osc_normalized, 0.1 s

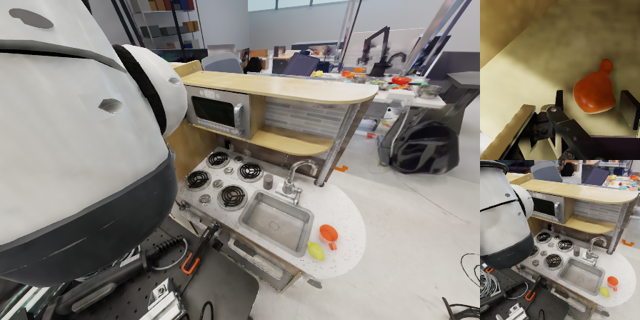R 511 381 204, 67 44 -60, 57 -82 4, 61. Camera 291 -296 574, 58 44 -68, 55 -83 -7

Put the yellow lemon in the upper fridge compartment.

[0.000, 0.000, 0.000, 0.000, 0.000, 0.000, -0.39]
